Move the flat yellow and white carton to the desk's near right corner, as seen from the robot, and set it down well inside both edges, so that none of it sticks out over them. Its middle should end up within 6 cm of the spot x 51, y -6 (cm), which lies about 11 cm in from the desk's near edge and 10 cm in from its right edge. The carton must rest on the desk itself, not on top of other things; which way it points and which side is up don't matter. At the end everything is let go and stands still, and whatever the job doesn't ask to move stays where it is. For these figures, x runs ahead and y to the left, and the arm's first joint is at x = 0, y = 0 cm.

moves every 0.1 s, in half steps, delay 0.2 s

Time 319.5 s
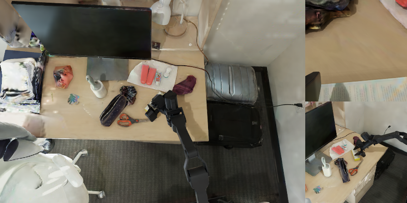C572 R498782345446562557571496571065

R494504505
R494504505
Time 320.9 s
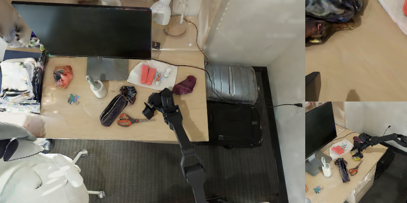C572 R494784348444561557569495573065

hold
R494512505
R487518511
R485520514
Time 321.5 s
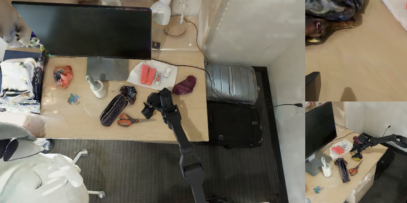C572 R492787350444561556568495573065

R489516512
R500510500
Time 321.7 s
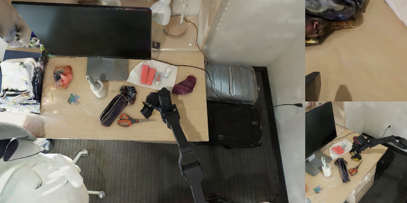C572 R490789351444560557568495573065

R511508491
R521508485497498498500
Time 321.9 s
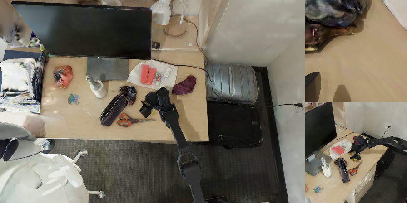C572 R490789352444560557568495573065

R526510484494500495500
R529510484495500494500
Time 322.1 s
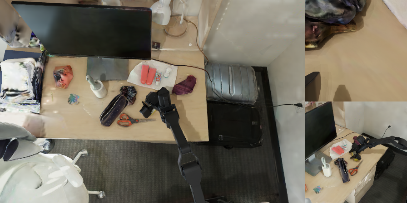C572 R491789351444560557568495573065

R529508484493500493500
R531508485493500493500
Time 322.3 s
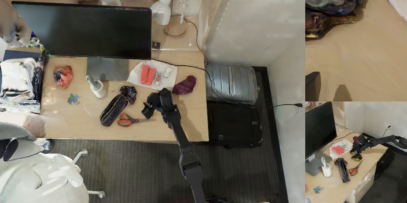C572 R493789349444562555568495573065

R531510485493500493500
R529512484493500493500
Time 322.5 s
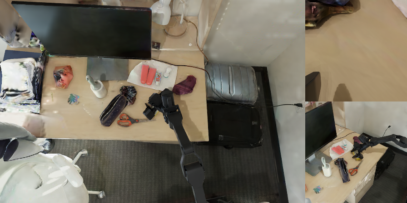C572 R496789348446564554567495574065

R529510484492500494500
R532510483492500494500
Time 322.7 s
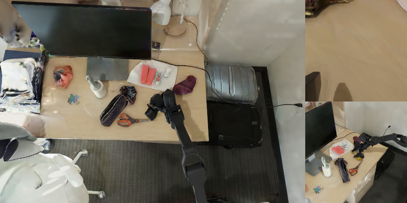C572 R499789347447566553567494574065

R532510483492500494500
R530512482492500494500
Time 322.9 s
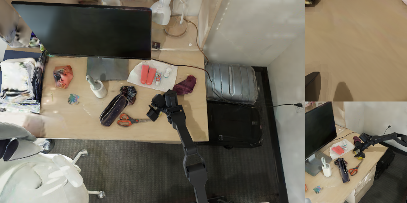C572 R501789345448568552567495574065

R532512483493500493500
R532512483493500493500
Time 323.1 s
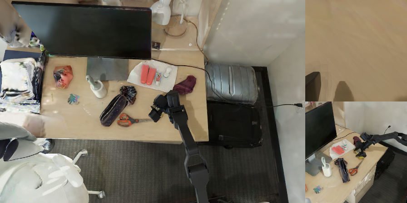C572 R504789344449570550566495575065

R530512482492500494500
R532514483490500493500
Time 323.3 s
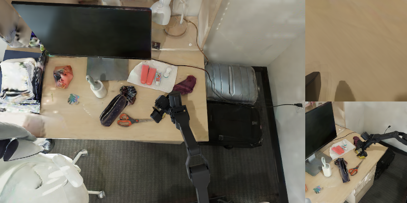C572 R506789343450572549566495575065

R530512482490498493500
R531512481492500494500
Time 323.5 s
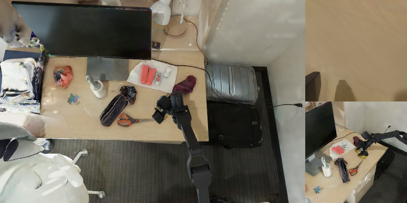C572 R509789342451573548566495575065

R531510481492500494500
R530512482492500494500
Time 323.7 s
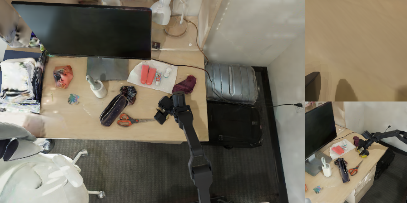C572 R512789340452575545565495576065

R530510482492500494500
R532514483490500493500
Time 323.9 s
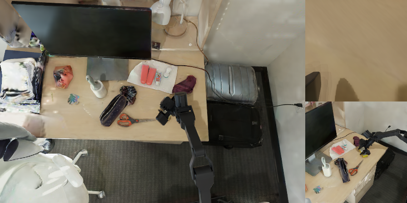C572 R514789339453577544565496576065

R531514481490498493500
R531510481490498493500
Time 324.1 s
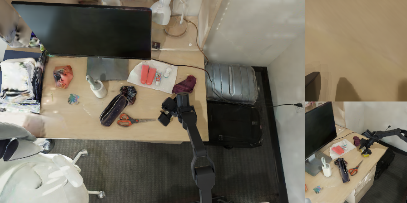C572 R517789337454578542564496577065

R531512478489498495500
R529514477488498496500
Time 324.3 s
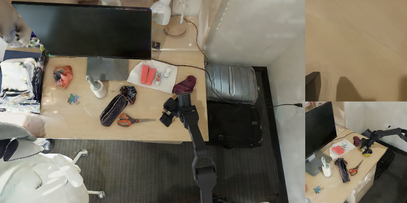C572 R519789336456580540563497578065

R531510481489500495500
R528510481491500496500
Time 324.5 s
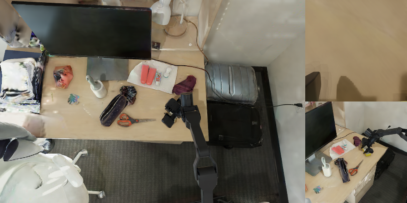C572 R522789334456582537562498578065

R526512482491500496500
R521510485492500497500
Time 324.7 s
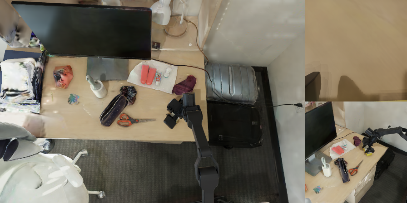C572 R524789333457583535562499579065

R521512485494500495500
R522512486494500495500
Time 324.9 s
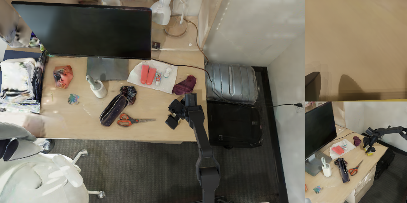C572 R526789332458584533561500579065

R521510485494500495500
R519512487494502495500
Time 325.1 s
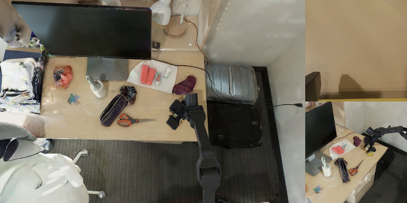C572 R528789331458585532561500579065

R517512487494502495500
R517510487496500495500
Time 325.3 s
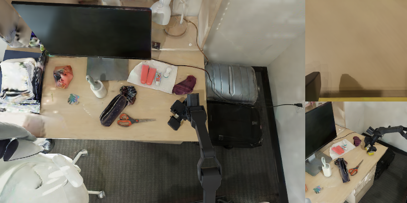C572 R529789330459586531561500579065

R515512486495500496500
R514512488495502496500
